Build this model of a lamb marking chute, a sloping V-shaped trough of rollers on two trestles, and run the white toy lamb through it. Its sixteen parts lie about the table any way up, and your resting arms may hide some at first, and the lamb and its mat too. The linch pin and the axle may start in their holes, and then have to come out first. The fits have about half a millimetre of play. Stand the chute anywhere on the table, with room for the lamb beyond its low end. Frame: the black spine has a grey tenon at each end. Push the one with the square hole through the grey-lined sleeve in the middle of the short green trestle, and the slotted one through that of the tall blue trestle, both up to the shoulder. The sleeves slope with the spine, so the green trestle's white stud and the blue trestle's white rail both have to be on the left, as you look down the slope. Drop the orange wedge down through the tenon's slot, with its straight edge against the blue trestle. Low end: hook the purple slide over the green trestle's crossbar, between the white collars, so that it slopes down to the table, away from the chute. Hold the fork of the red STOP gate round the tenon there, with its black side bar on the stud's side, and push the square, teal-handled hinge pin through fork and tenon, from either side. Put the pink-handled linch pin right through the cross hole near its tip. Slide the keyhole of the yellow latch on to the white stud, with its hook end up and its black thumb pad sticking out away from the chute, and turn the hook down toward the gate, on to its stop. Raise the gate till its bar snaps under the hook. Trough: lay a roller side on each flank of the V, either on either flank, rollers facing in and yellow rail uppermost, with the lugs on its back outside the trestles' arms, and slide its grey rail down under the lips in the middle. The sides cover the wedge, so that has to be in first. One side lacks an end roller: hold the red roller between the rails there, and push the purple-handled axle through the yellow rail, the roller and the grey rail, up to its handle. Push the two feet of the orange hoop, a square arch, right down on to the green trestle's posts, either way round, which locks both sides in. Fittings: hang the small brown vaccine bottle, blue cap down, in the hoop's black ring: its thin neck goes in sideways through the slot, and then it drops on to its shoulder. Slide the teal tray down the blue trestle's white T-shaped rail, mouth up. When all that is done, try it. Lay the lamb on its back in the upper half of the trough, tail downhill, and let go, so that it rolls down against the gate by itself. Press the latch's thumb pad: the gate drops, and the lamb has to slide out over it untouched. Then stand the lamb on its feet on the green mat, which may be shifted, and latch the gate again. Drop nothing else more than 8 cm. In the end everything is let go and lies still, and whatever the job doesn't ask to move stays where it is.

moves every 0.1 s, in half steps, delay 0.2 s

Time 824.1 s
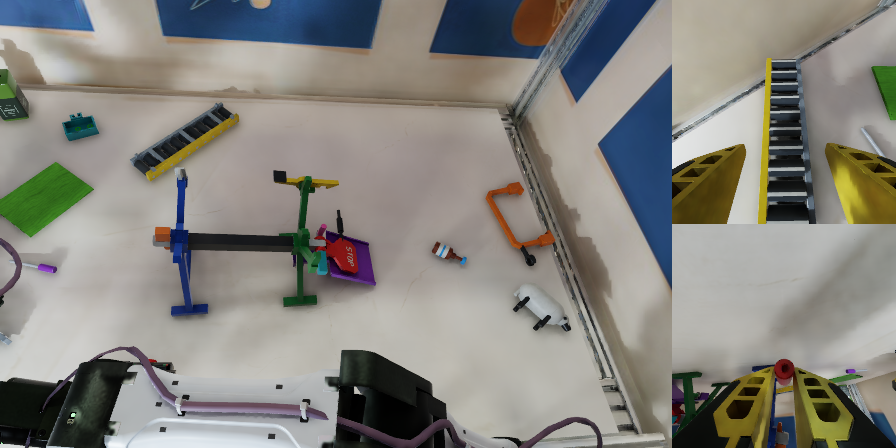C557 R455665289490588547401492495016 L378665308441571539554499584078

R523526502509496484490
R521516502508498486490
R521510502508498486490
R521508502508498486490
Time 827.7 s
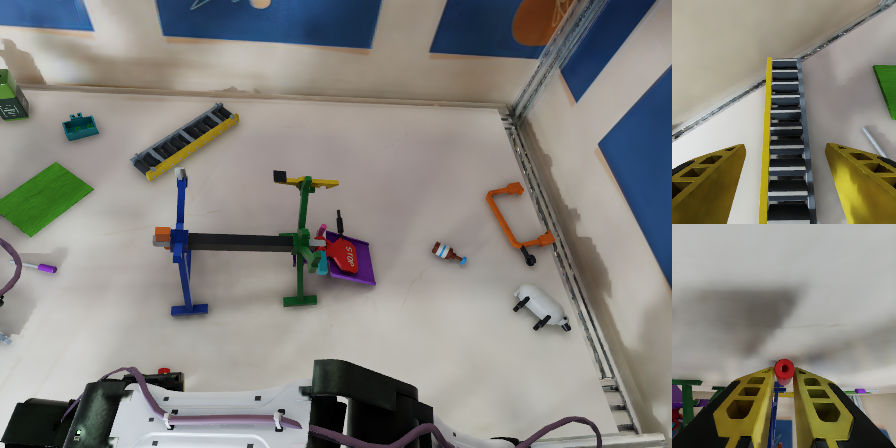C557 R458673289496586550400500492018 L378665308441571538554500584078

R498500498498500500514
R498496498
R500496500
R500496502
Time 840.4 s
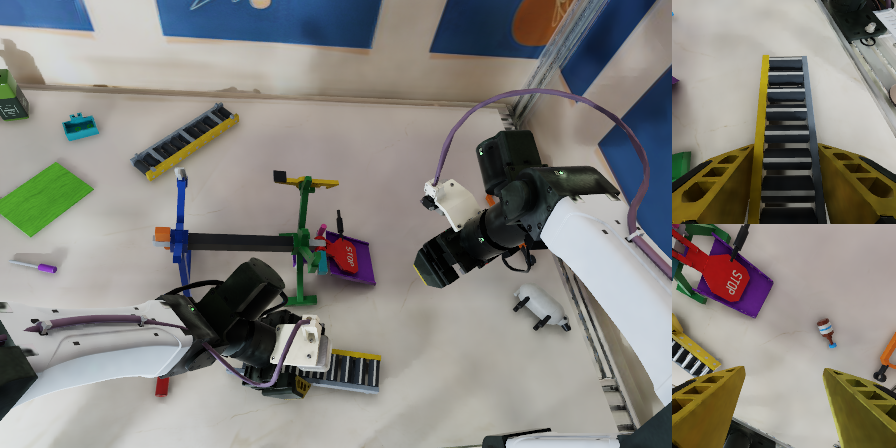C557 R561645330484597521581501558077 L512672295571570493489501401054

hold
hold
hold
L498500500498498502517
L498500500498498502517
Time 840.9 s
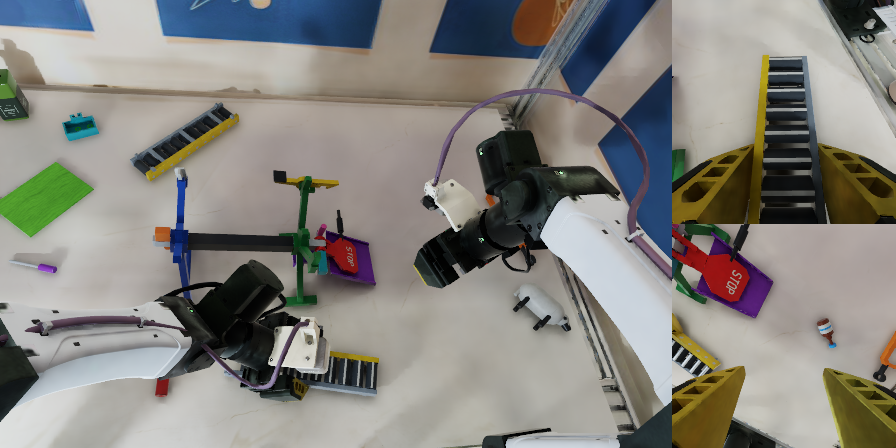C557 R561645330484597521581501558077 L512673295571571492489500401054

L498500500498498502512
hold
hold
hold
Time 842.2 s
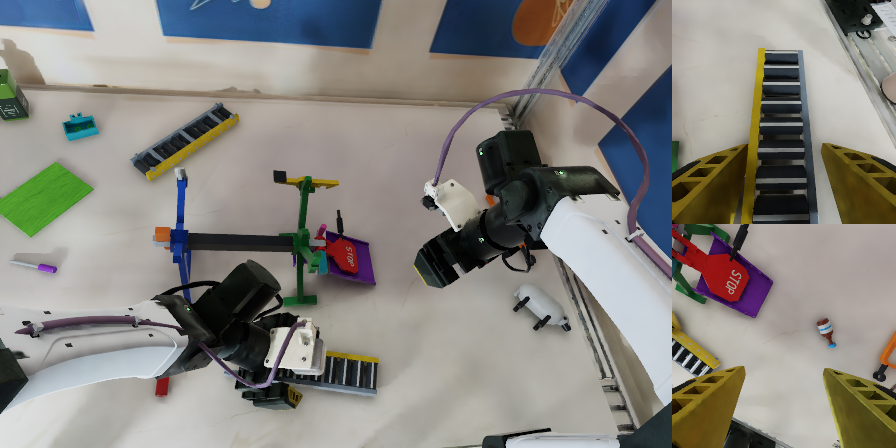C557 R561645329484597520581501558077 L507671294567573491490496401070

R480372451487486498500 L440386483480484512500
R465382446492478500500 L457396490482480512500
R449398438494470499500 L464416493482476512500
R436432431493464497500 L459450490479468516500
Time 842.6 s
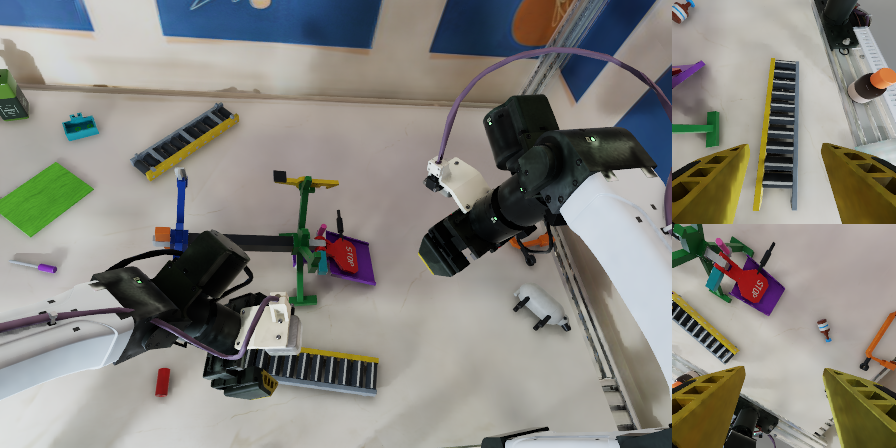C557 R556625327483597519577501564077 L499653295567574493498493400070

R434454433496464499500 L454468493477462519500
R447474445496470499500 L456474494479462518500
R447480449500470498500 L457474500483460516500
R442480452502468502500 L456474504483458516500
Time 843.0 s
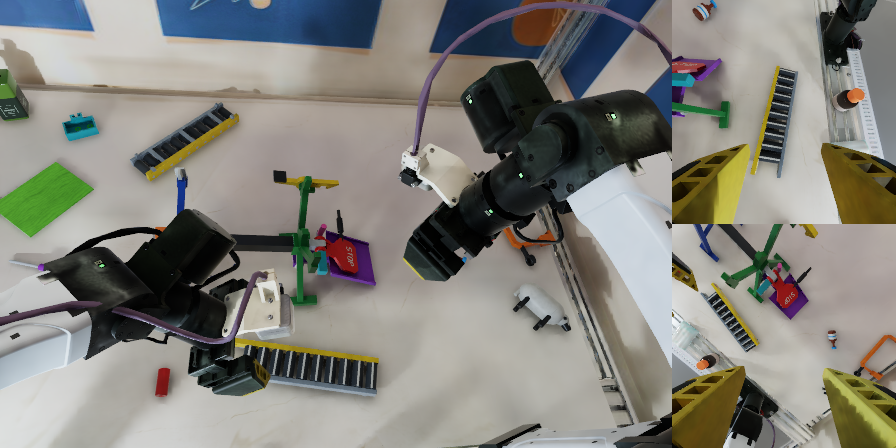C557 R544616318479597514562502578077 L495645293563578495513483402070

R454484464502476502500 L462482505488466512500
R473486479502486502500 L460484506486462513500
R486488490505494503500 L458486502487458515500
R464494481505486503500 L454488503485456515500
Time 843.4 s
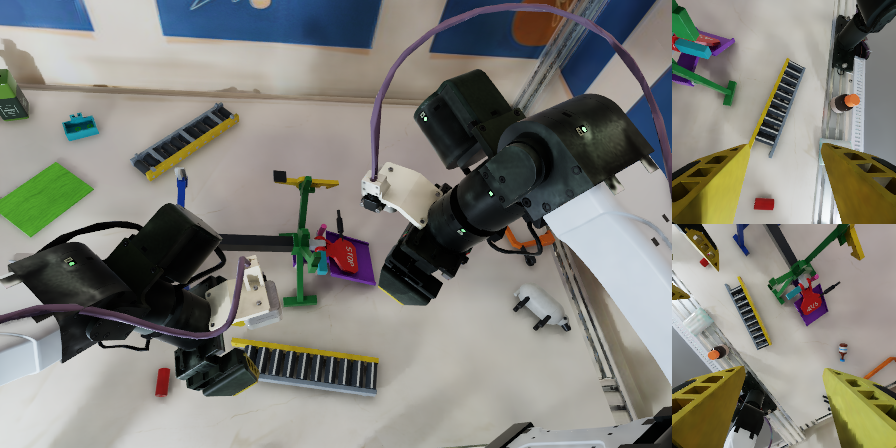C557 R536615312478597512550501587077 L490643293559581499530477407070

R441498469507476505500 L456488502487456515500
R437500467507474507500 L460492504488462512500
R436514474508476509500 L462494503488464512500
R433528480510478510500 L462494503488466512500
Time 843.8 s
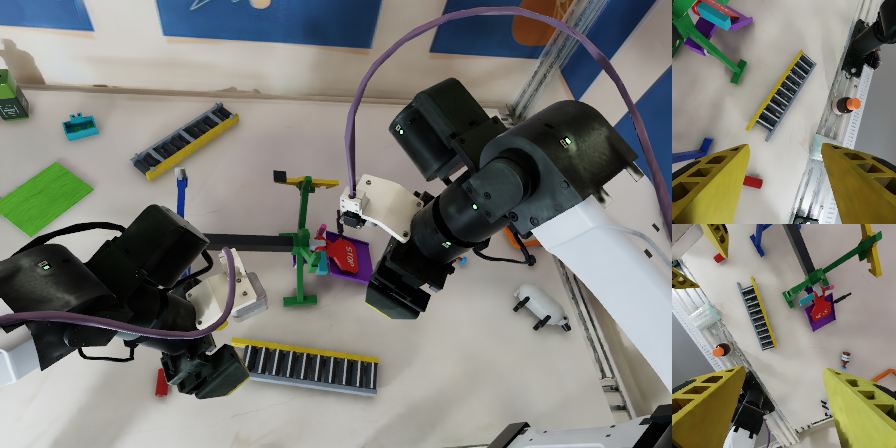C557 R529615307476597509537500593077 L485642292553585503548472417070

R424536478510476510500 L462494503489466514500
R441520489511484512500 L470494504494474511500
R450528495511488512500 L468492502494474509500
R458546496508490511500 L466492503494472509500
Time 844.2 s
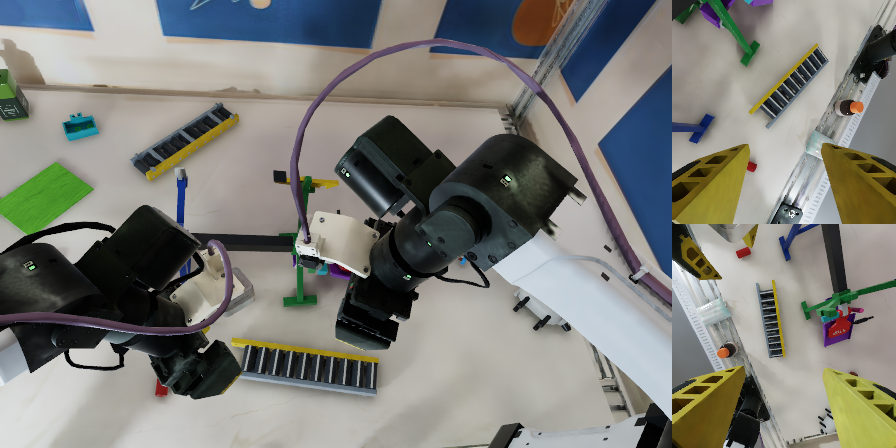C557 R519621301474596506523500597077 L481642291547588504561470427070

R457566486506486509500 L464492501492468512500
R464542493508490511500 L470494502494474511500
R469538500509494513500 L464494501490470512500
R476544501509496513500 L457494500489462514500
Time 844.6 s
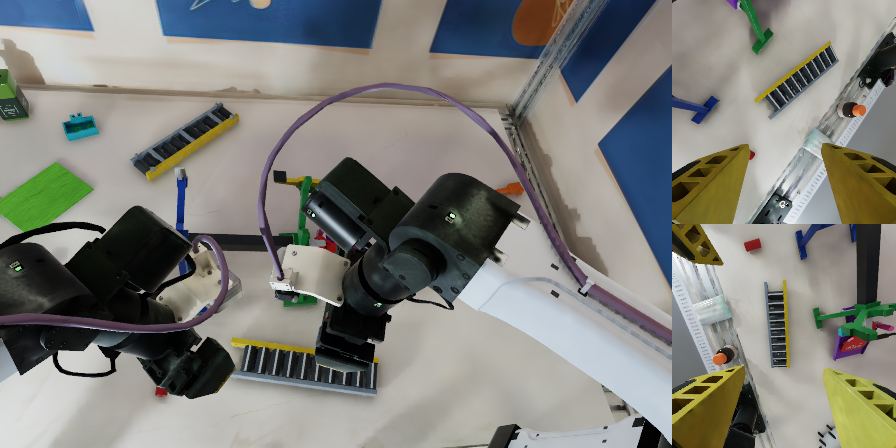C557 R516632297476597503516501599077 L477642291543590504570469436070

R476552503509496513500 L449494500485456517500
R473544507511498516500 L446494496485452519500
R471544510511498516500 L449496498485456517500
R476554505509498513500 L453498497489460516500
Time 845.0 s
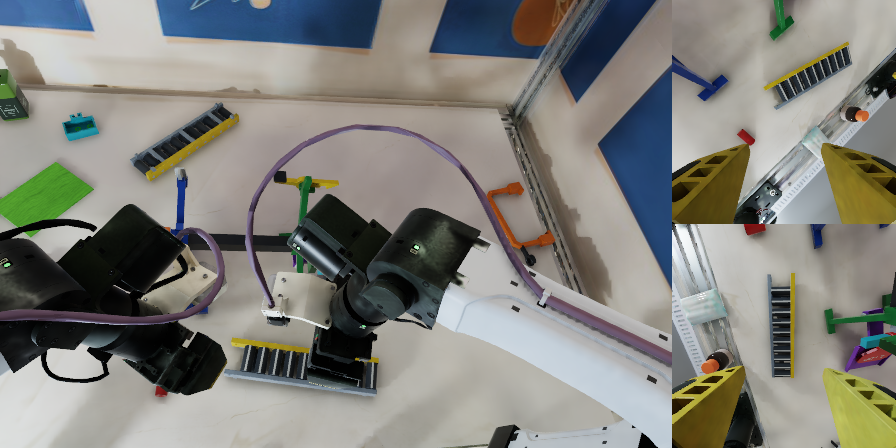C557 R514644296477597502513501599077 L472642290536593504584470454070

R484564499506496509500 L457498500491464516500
R484550501506498509500 L465498499492472514500
R482556501503498507500 L464500501492470514500
R480566502503498507500 L458506502490466514500
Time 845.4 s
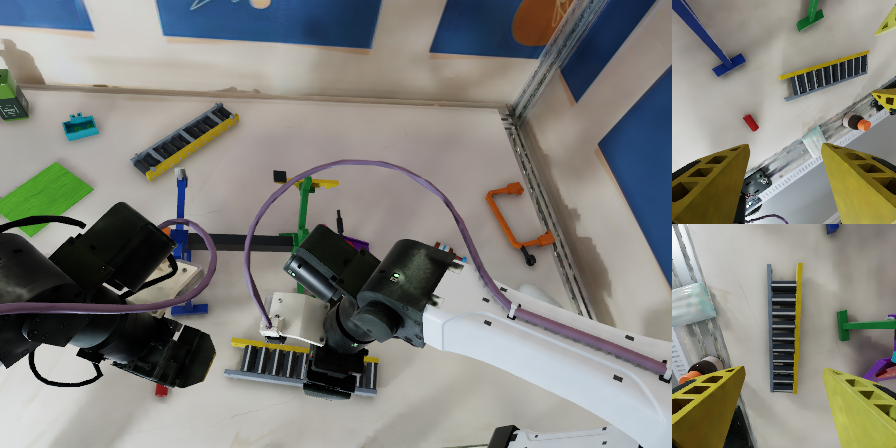C557 R514653294477597501512501599077 L468642289531595504590471468070

R482564501 L462508503492468514500
R484540503 L458518504492464514500
R480512510504502509500 L456530504491462516500
R481500510504502509500 L456548504491464516500
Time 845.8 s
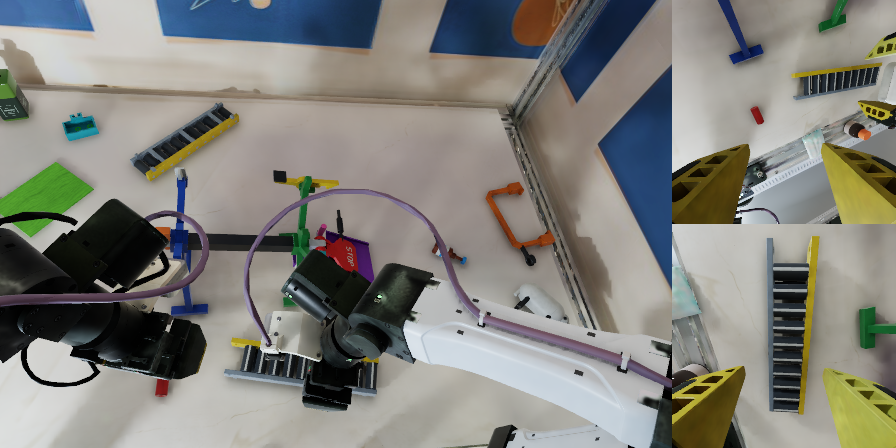C557 R514663293478598500510502599077 L465642290528596504595473483070

R487500507503502506500 L462564503493470516500
R491502504 L471566506498478513500
R491502504 L481562516503482507500
R493502503 L485558515503486507500
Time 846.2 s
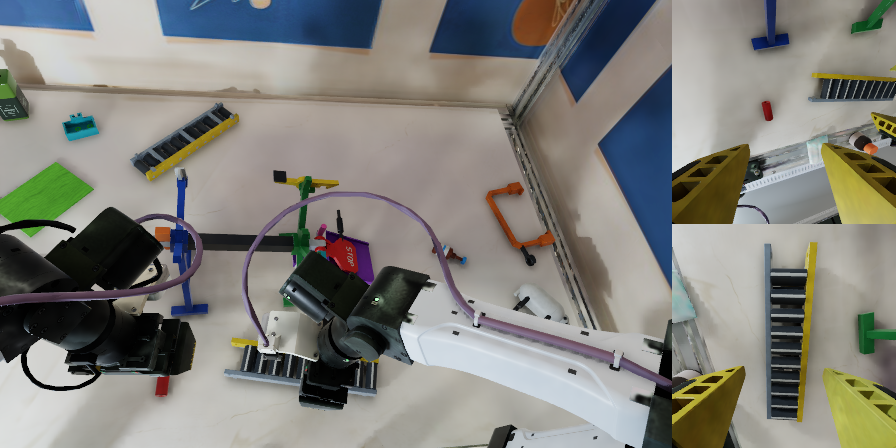C557 R513662294476597502510501600077 L460649289522598502598478499070

R496502503 L486554511502490508500
L485550505500492508500
R502504500 L484546503500494508500
R504502497 L484540501500496508500
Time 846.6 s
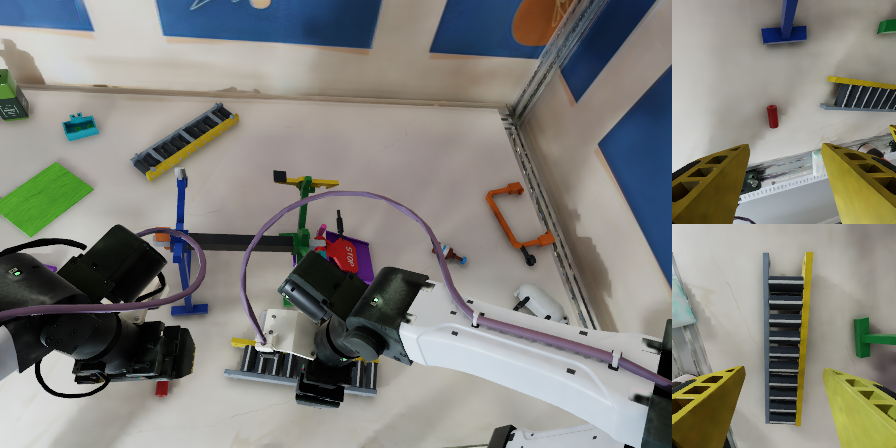C557 R511662294474597503511500599077 L459656289521598502598479503070

R504502499 L486534501500496508500
L486532501500496510500
L484534499498496511500
L483534497498496511500
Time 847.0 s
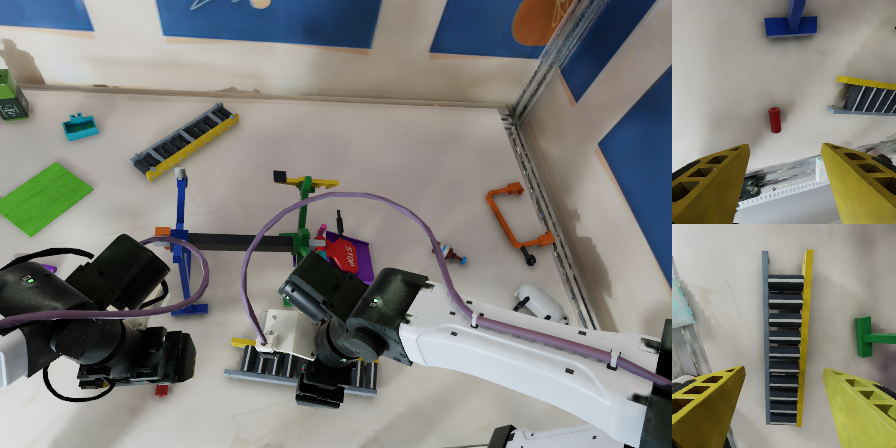C557 R512663294475597503511500599077 L459659289520598502598480505070

L483532495498498509500
L485524497500498508500
L485520499500498508500
L485518499500498508500
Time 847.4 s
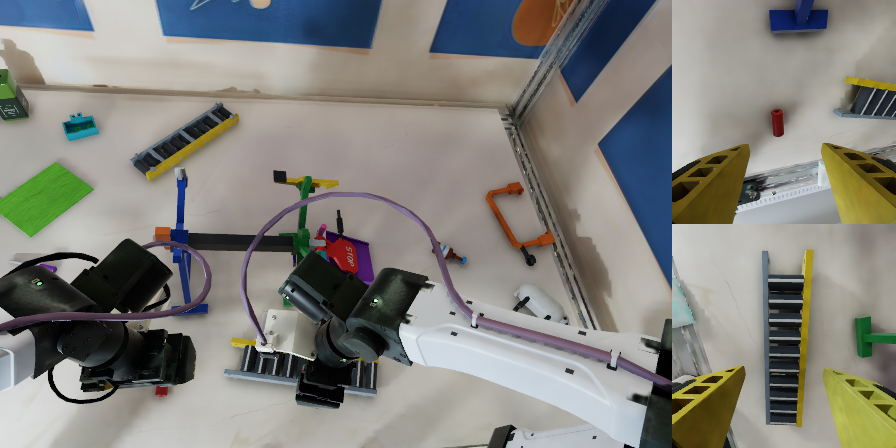C557 R512663294475597503511500599077 L458662288519598501598481506070

L485518499500498508500
L485518497500498508500
L485518497500500508500
L485514497500500508500
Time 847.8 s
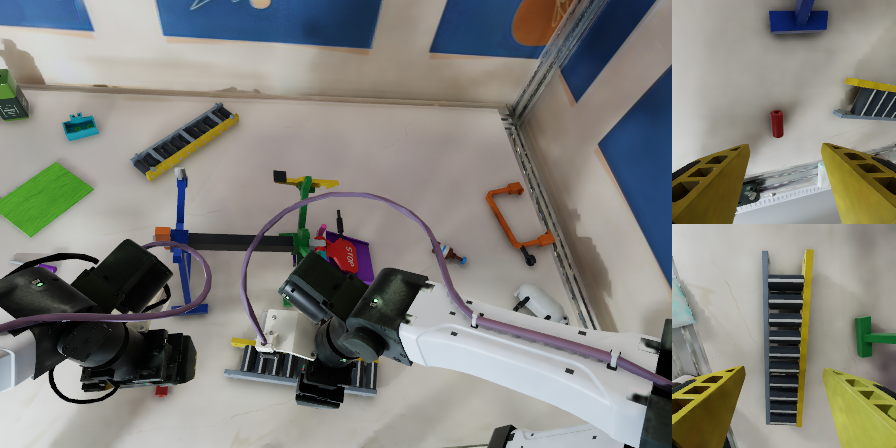C557 R512663294475597503511500599077 L458662289519598501598481506070

L492508500
L496502501
hold
hold
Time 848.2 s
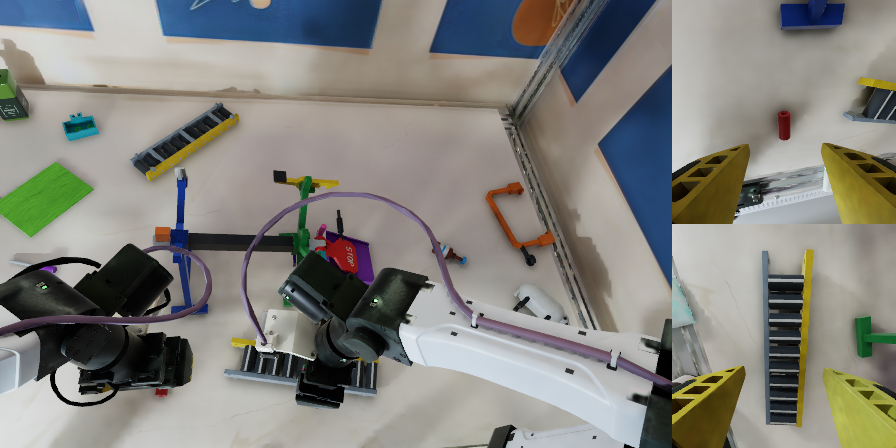C557 R512663294475597503511500599077 L457664288516599501599484507070

hold
hold
R474506505502500512500 L499510504500494510471
R455510511504500520500 L498518509501490518471
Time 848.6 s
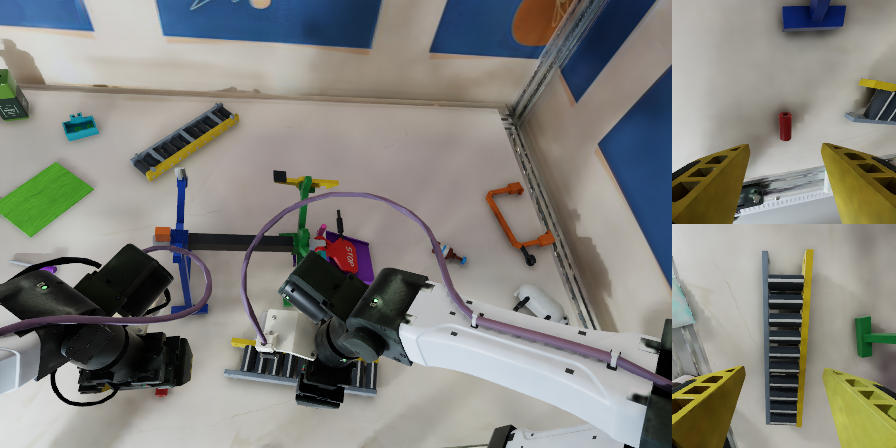C557 R512663294475597503511500599077 L457664288515599501599485507070

R448510514504500522500 L498518511504490520485
R443516509502500522500 L505516513504492520500
R447520502500500520500 L511514514505496517500
R455520497497498517500 L512512512503498514500
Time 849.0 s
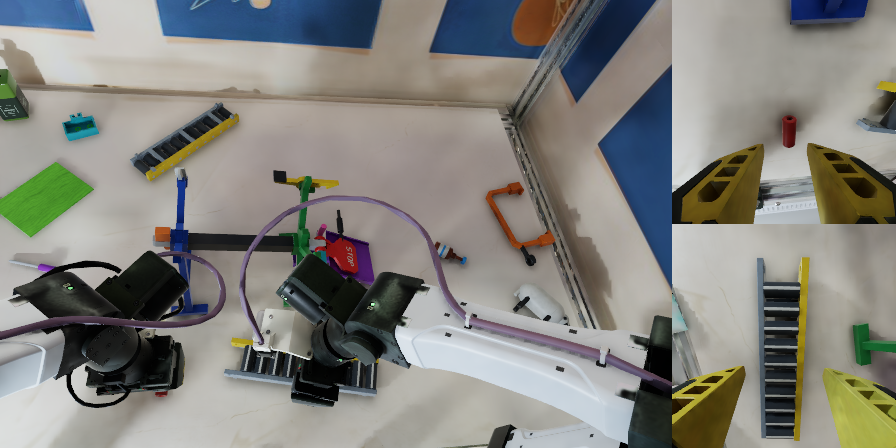C557 R508665296470595505511498599077 L456668288506600501599494509041

R463516497499500515500 L516506517505498505500
R465512499498500513500 L518502519507500497500
R471508497498500511500 L516498519507500495500
R475510497498500509500 L513502514506500497500
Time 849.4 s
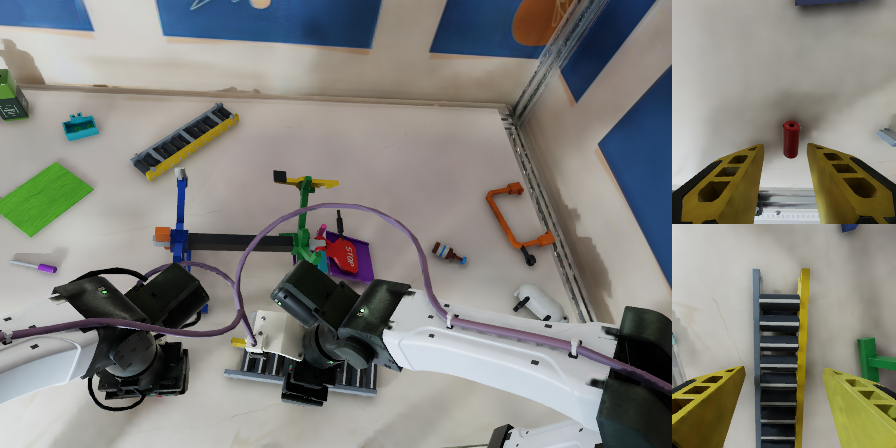C557 R506669296467594506511498599077 L457672288500600500600500509041

R477512494497500507500 L507508507
R478514492495498507500 L505510503
R480514492495498505500 L500514498498500500500
R482514493495498505500 L497514494
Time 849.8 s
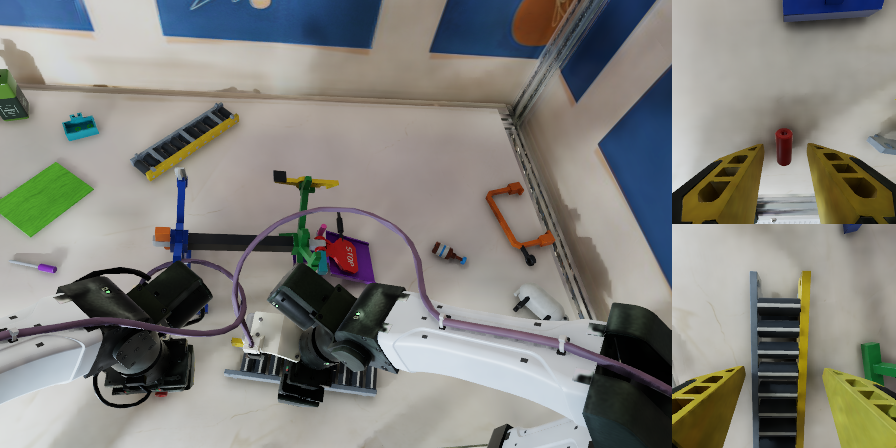C557 R504671296466594506511498599077 L459672290501600502600498509041

R482510493497500505500 L497510496
R482506493497500507500 L498504498
R482502493497500507500
R483500495497500507500
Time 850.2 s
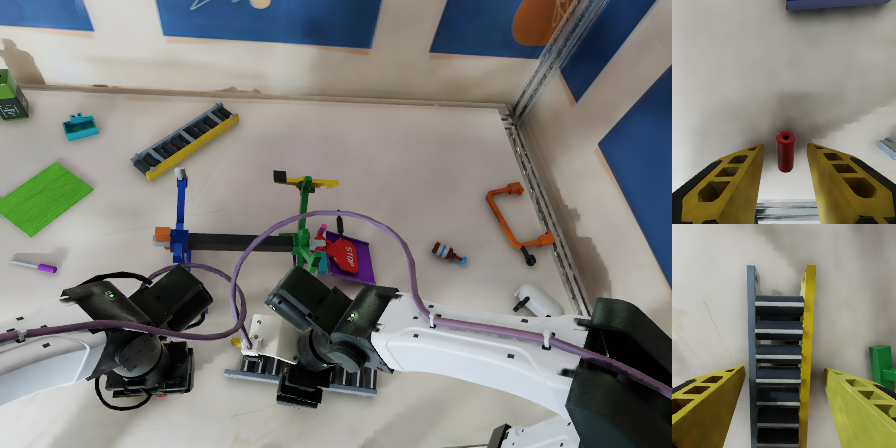C557 R504672296467594505511498599077 L458674289501600501600499509041

R483498495497500507500
R483500495497500507500
R485500495497498505500
R489500496
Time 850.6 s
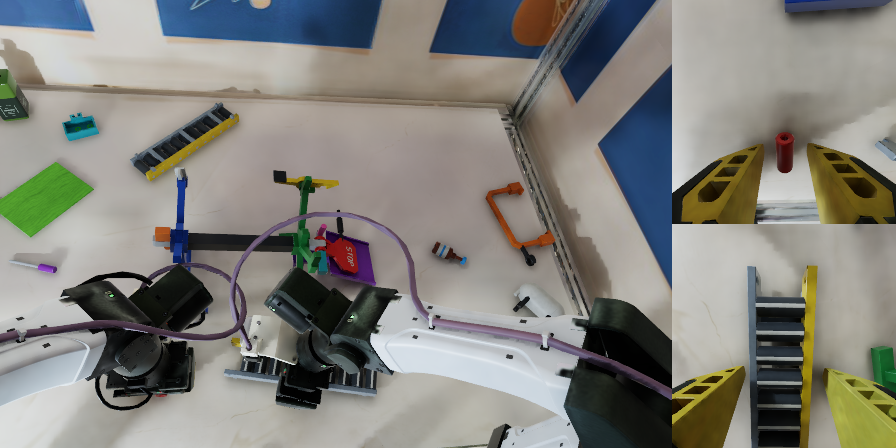C557 R504673296466594505511499599077 L458674289501600501600499509041

R493498497
R494496499
R496496501
R496496503
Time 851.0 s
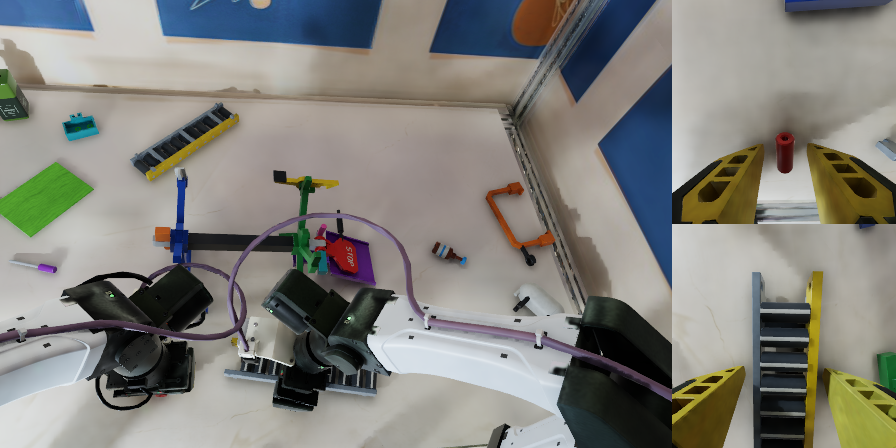C557 R503673295465594503511500599077 L458674289501600501600499509041

R498496502
R498496502
R498496502
R498496502
R498496502
R498496502
R498496502
R498496502500500502465 L502500498498500502467
R498496502500500502465 L502500498498500502467
R498496502500500500481 L502500498498500500484
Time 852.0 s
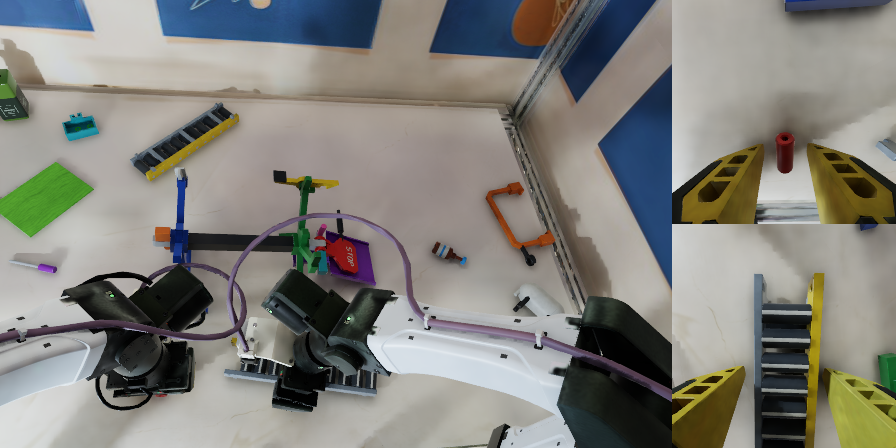C557 R502673295465594503510500599061 L458674289501600501600499509023

R498498502500500500489 L500498500500500500492
R498498502500500500489 L500498500500500500492
R500498502500500500489 L500498500500500500492
hold
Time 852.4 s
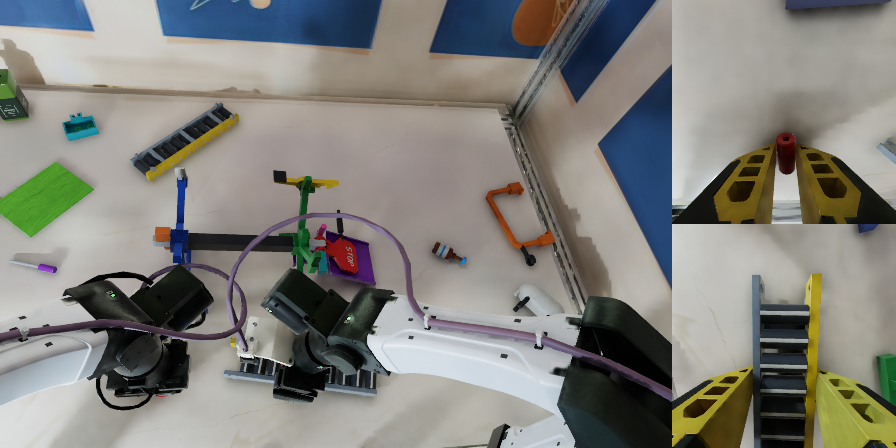C557 R502673295465593503510500599054 L458674289501600501600499509016

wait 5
R513486491497498496490
R524470487495494493490
R529442490500492498490
R530416496505488505490
R527416501508490509490
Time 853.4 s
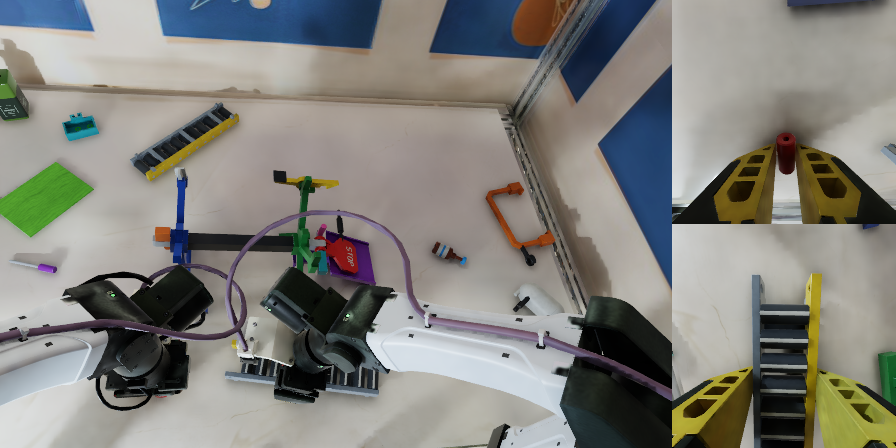C557 R504671294467594501509502600054 L458674289500600500600500509016

R523422506510488510490
R523432506510486510490
R529426511519482513490 L499486496499504494490
R526412517528480517490 L494472491496506489490
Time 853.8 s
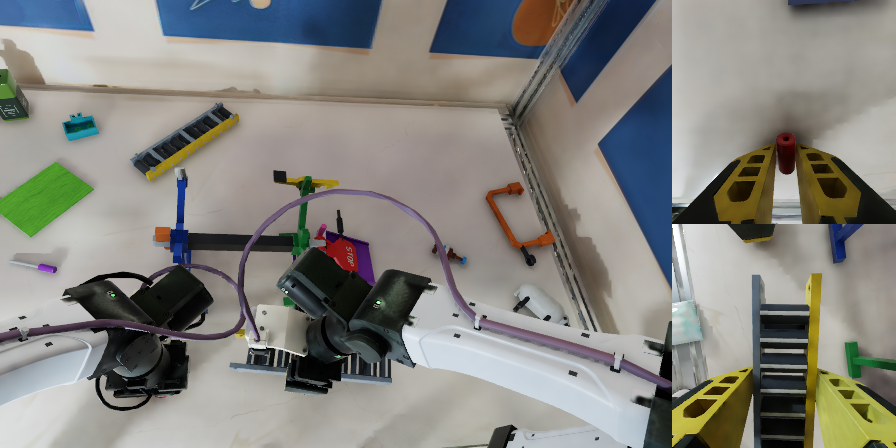C557 R506659296462592504505498600054 L458674289500600500600500509016

R520414519528480519490 L493466487495506487490
R513416526536480519490 L487450496504508479490
R510420533541480521490 L484442501514510475490
R509418535547478523490 L495438515528512474490
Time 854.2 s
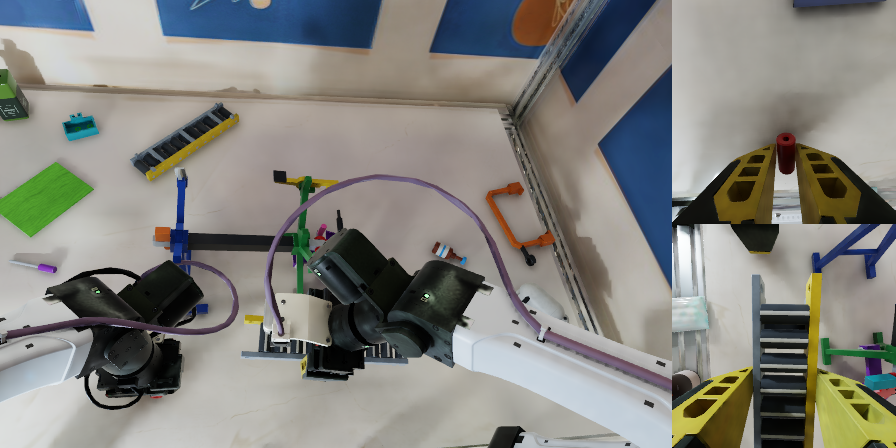C557 R510647299453588511499486599054 L457670288505600499600495508016

R508416539554476524490 L508442521536518477490
R502418540558476525490 L518450521539520478490
R498424541560474527490 L523454524543522479490
R495432540560474527490 L527452525544522477490
